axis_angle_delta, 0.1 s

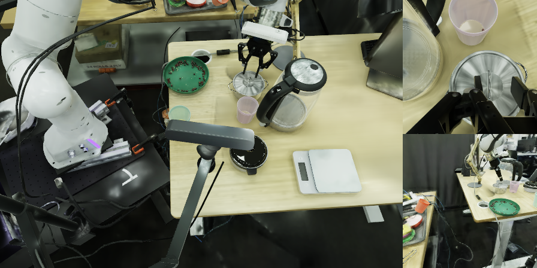R 597 -165 115, -38 -27 -88, -60 80 1, 41. Camera 108 -578 836, 26 38 -89, 83 -55 1

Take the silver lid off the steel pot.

position: 0.2 -0.3 -2.9; rotation: -0.77 0.63 -0.02 0.8; gripper: 3.6
